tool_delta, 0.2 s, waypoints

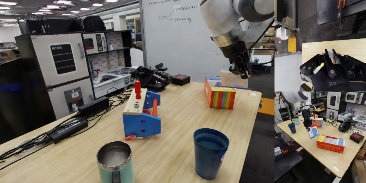R 427 183 590, 56 82 11, -60 49 -63, 21. Camera 386, -2 36 93, 100 6 0

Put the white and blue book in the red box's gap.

R471459493480491506479
